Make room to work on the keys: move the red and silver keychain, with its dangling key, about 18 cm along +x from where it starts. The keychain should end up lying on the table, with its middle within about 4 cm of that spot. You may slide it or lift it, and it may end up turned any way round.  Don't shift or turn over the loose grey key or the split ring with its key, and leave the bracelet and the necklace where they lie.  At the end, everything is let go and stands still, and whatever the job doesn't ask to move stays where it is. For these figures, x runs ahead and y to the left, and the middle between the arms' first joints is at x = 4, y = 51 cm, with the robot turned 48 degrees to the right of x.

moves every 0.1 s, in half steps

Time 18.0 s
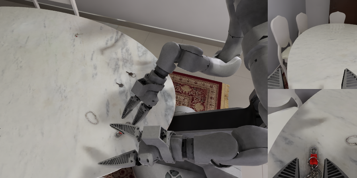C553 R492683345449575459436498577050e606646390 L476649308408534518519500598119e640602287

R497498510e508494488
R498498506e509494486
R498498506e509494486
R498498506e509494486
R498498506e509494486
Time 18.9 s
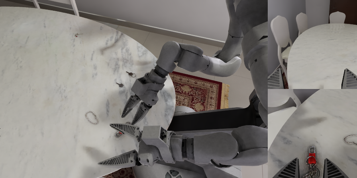C553 R492683346448576460436498577050e606646391 L476649308408534518519500598119e640602287

Re509494484
Re509494484
Re509494484
Re509494484
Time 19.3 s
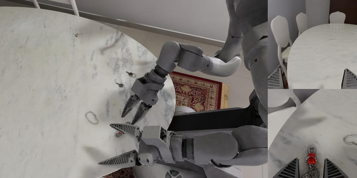C553 R492683346448575460436498577050e606646391 L476649308408534518519500598119e640602287

Re509494484
Re509494484
Re509494484
Re509494484
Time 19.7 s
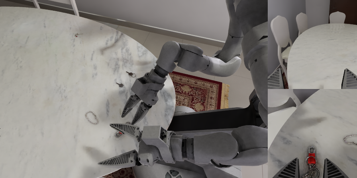C553 R492683346448575460436498577050e606646391 L476649308408534518519500598119e640602287

Re509494484
Re509494484
done
